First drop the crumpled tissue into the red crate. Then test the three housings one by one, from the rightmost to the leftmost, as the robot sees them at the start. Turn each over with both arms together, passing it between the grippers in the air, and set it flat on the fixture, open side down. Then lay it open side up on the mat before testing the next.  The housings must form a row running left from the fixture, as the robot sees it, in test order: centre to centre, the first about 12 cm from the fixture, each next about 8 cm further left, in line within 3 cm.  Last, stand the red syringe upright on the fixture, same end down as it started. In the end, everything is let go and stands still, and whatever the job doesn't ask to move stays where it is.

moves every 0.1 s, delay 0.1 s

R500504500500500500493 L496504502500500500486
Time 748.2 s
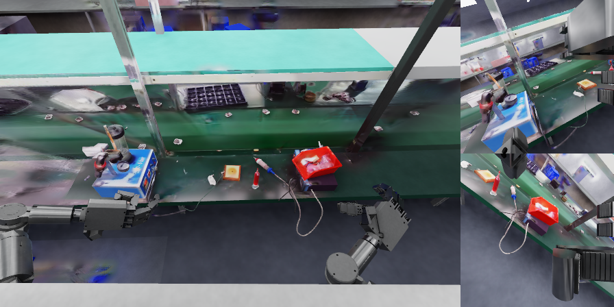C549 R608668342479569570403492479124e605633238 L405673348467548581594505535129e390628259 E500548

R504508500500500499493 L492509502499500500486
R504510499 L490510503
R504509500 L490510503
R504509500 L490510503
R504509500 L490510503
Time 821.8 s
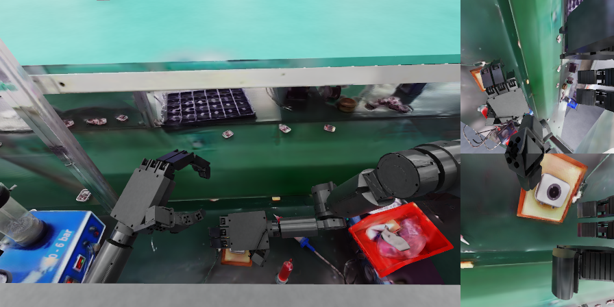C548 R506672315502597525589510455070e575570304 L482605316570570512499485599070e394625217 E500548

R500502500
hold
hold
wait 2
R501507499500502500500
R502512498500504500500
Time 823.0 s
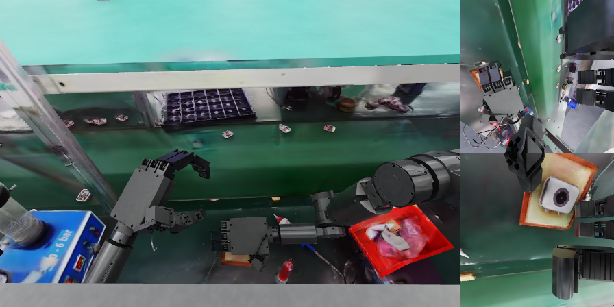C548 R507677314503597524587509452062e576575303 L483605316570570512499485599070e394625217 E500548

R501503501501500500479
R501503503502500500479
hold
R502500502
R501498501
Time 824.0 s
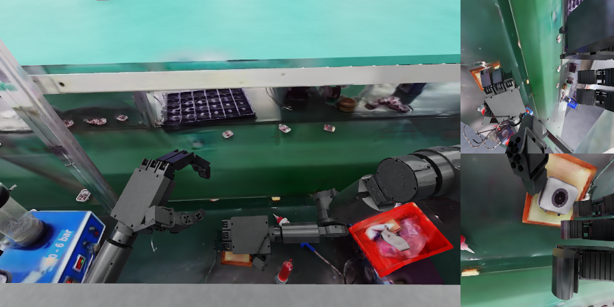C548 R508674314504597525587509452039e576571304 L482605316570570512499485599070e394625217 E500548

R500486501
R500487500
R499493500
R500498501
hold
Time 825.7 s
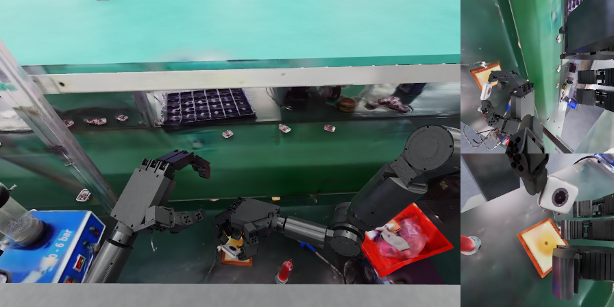C548 R502654304465572440541453421039e588562309 L482605316570570512499485599070e394625217 E500548

R486455502456531518500e522494505
R488453507458530518500e522493504
R492453512461528518500e522494503
R495454514463526519500e521494502
R498459515467523517500e519494501
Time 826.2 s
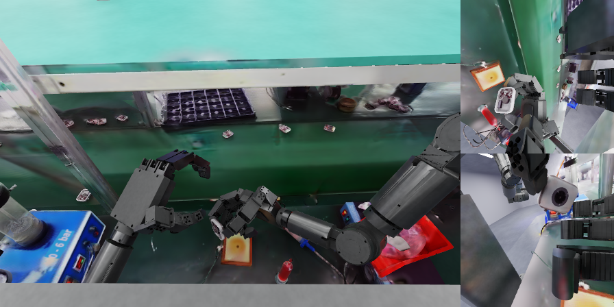C548 R496628309416498445530414458039e599559311 L482605316570570512499485599070e394625217 E500548

R501465514472519515500e517495501
R502471512477515512500e514496500
R502480508484510508500e510497500
R502490505491506505500e505499500
R501496502497502502500e501500500
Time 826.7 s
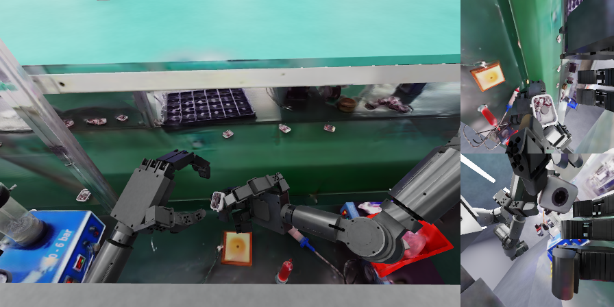C548 R497614314410464475540410483039e606557311 L482605316570570512499485599070e394625217 E500548

hold
hold
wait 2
R499503500 L501504500500500500496
R497505500 L501507499501501501500
R497505500 L500508499
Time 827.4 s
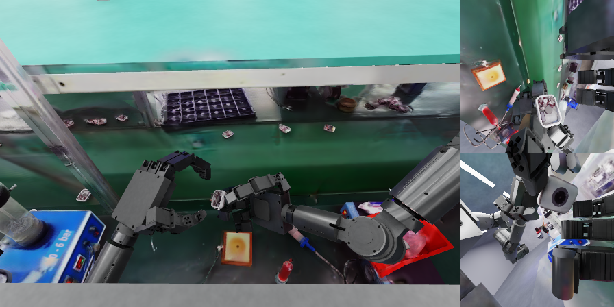C548 R497615314410464475540410483039e606557311 L483607315571570511499485599068e393625218 E500548

R497504499 L500507500
R498503500 L500506501501501500500
R498503500 L500506501
R498503500 L500505500
R498503499 L500505500501501501500
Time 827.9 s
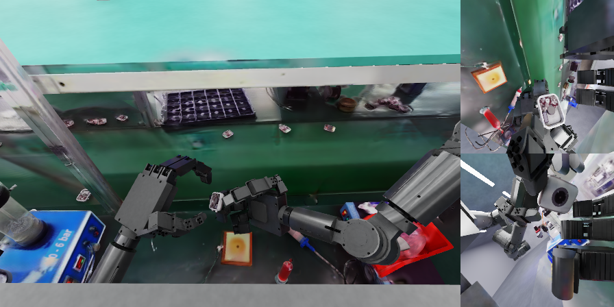C548 R495617314410464475540410483039e605559311 L483610315570570511501484599067e389625222 E500548

R498503500 L500504500
R498502500 L499504500
L500503500
hold
L502501500
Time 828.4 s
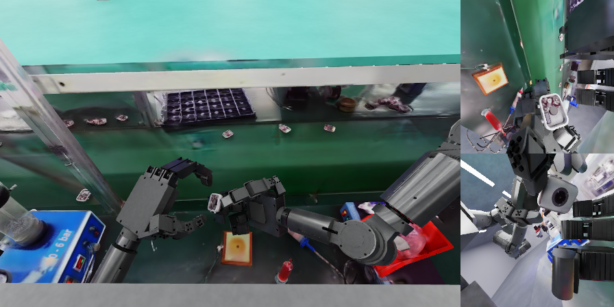C548 R495618314410464475540410483039e604560311 L483612315570571511502483599067e387625224 E500548

L502502500
L502501501
L502501501
L502502500e498501505
L502502500
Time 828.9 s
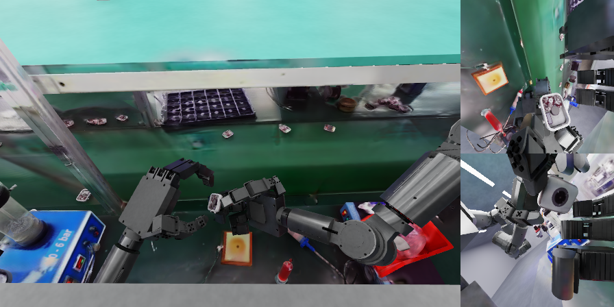C548 R495618314410464475540410483039e604560311 L484613315570571511502483599067e388626224 E500548

L502501500
L502501500
L502501500
L502501500
L502501500
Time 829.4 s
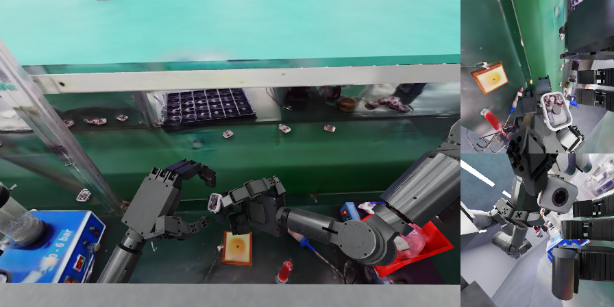C548 R495618314410464475540410483039e604560311 L485613315570571511502483599067e388626226 E500548

L501501501
hold
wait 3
L506503500
L511505501500500501500
L508503501
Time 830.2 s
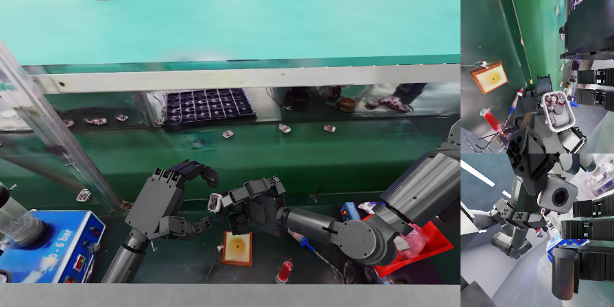C548 R494618314410464475540410483039e604560311 L487614316570571511502484599067e389626226 E500548

L507503500
L509505500
L505503501500500500463
L501501501500500500463
L500500500500500500506
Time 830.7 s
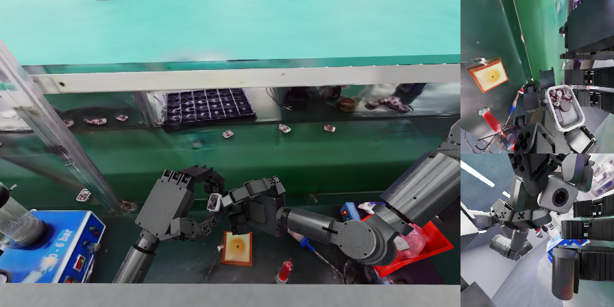C548 R494617314410464475541410484038e604560311 L491616316569572511502484599034e392627227 E500548

L500500500500500500506
L500500500500500500506
L500500500500500500506
L500501500500500500506
R500501500500500500540 L500500500500500500506
R500501500500500500540 L500500500500500500506
R500500500500501500517 L500501500500500500506
R500500500500501500506 L500500500500500500506
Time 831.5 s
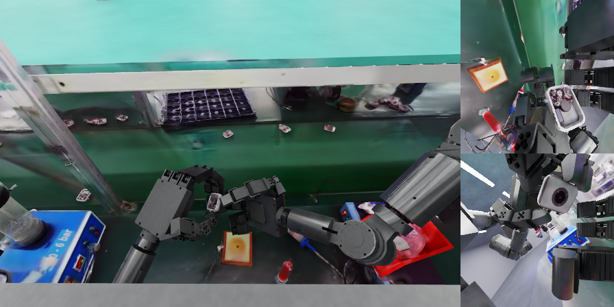C548 R494617314410464476540410483071e604560311 L491616316569571510502484599033e392627227 E500548

L500500500500500500506
L500500500500500500506
L500500500500500500506
L500500500500500500506
R502500500 L496497500500500500506
R503500500 L492494499500500500506
R503501500 L492494499500500500506
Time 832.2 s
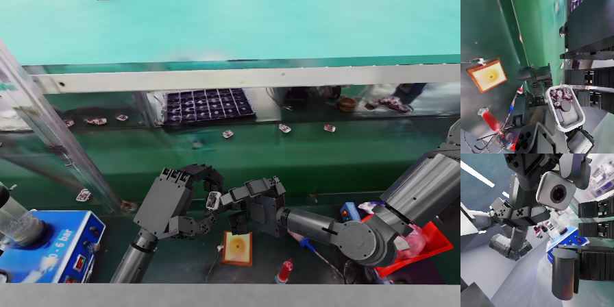C548 R495617314410464476540410483072e604560311 L490615316569571511502483598033e392627227 E500548

R503500500 L493495500500500500506
R502500500 L493495500500500500506
R501501501 L496497499500500500506
R501497501 L496494499500500500506
R502494500 L494490500500500500506
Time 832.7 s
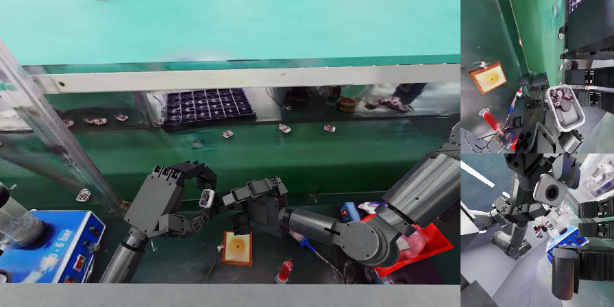C548 R496617314410464476540410483072e605560311 L486612316569571511502483598033e390626225 E500548

R502494500 L494488500500500500506
R502493500 L494488499500500500506
R502493500 L494489499499501499506
R501496501 L497494500499501500506
L499499500500500500506
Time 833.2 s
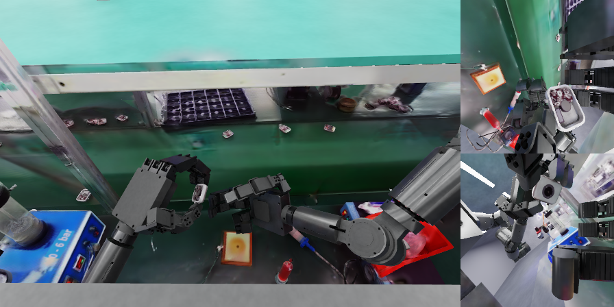C548 R497614314410464476540410483072e606557311 L483606316569572511502483599033e391626220 E500548

L500500499500500499506e497500504
L500500500500500500506
L500500500500500500506
L500500500500500500506
L500500501500500500506
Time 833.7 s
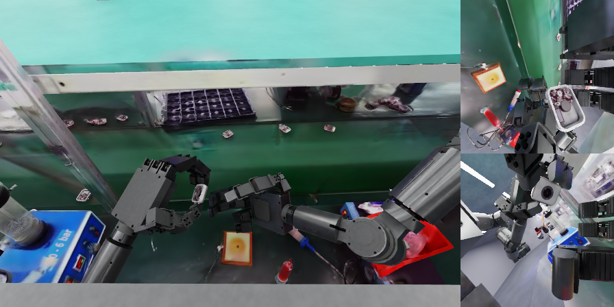C548 R497614314410464476540410483072e606557311 L483606315569571510502483599033e388625219 E500548

L500500500500500500506
L482521505501496509507e489497495
L440563513504491529507e465489483
L409583513507490543506e449480477
L424561506506494537505e458481483
L468523501503499516505e482491494
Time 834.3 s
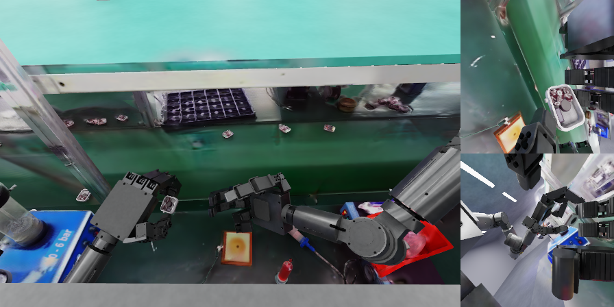C548 R497614314410464476540410483073e606557312 L453633320525594523500476597033e377621214 E500548

L495504499500501502506
L499500501500500501506
L500500500500500500506
L500501500500500500506
L500500501500500500506
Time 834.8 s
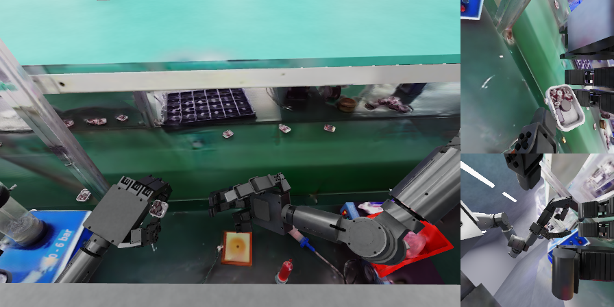C548 R497614314410464476540410483073e606557311 L452634320524594524501475597033e374619212 E500548

L500500500500500500506
L500500500500500500506
L500500500500500500506
L504511501499501504505e505503500
L515538501497505513505e516508504
L529566497495510522506e528513509
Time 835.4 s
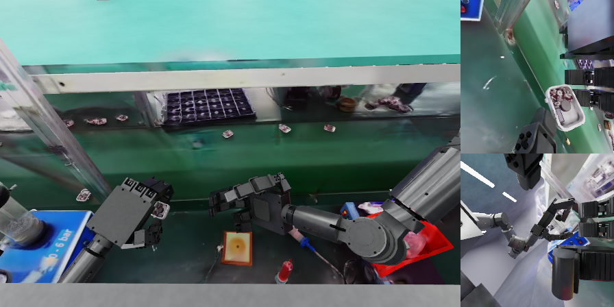C548 R497614314410464476540410483073e606557311 L455642320515597521507478597033e378620214 E500548

L539579492495516527506e536515514
L545576486495519526506e537514517
L538562485497518523506e535510514
L526537488497513513506e522506509
L512512495498505503506e508502504
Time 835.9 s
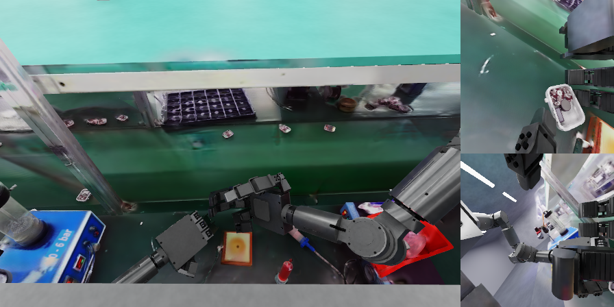C548 R497614314410464476540410483073e606557311 L474676313480597514541495591033e392626220 E500548

L502501499500501501506
L500500500500500500506
L500500501500500500506
L500500500500500500507
L500500499500500500507
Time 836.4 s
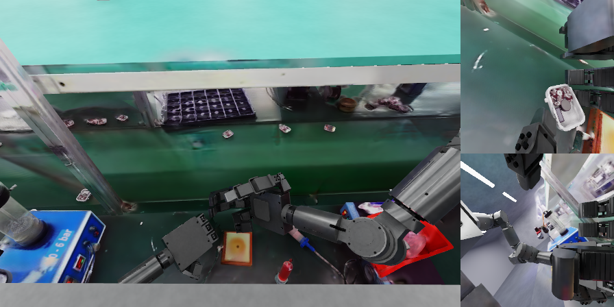C548 R497614314410464476540410483073e606557311 L475676314479597515542495591033e393626222 E500548

L500500500500500500505
L500500500500500500505
L500506500500500500506
L501512500500500499506
L501514500500500499506
L500509501500500500505
L500506501500500500505
L500507500500500500506
